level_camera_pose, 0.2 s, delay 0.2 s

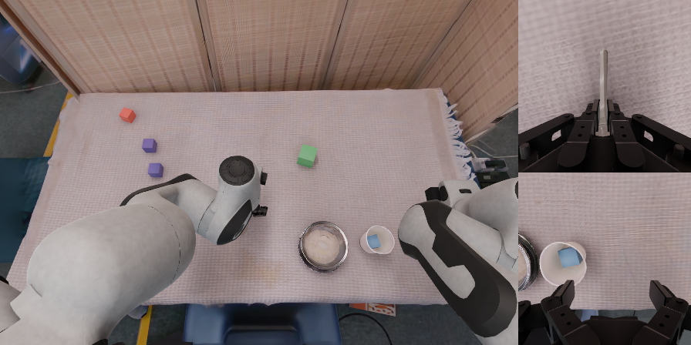R 399 702 126, 3 100 2, 100 -3 -2, 85. L -41 829 223, 1 100 1, 97 -1 -24, 9. Camera 858, 0 92 39, 100 0 0
R600676281503600502600497498085 L490707306501600501597499476009

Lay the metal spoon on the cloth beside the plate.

L503700291500600499599500490000
